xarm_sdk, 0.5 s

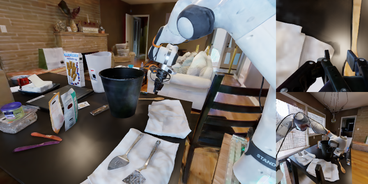R 590 -326 96, 20 17 -96, 69 -73 1, 37. Camera 155 496 483, 54 -74 -39, -80 -60 3
arm.set_servo_cartesian([589.7, -326.4, 95.6, 179.2, -15.3, 43.7])
arm.set_gripper_position(352)

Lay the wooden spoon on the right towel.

arm.set_servo_cartesian([631.6, -338.5, 74.0, 180.0, -17.5, 40.7])
arm.set_gripper_position(346)
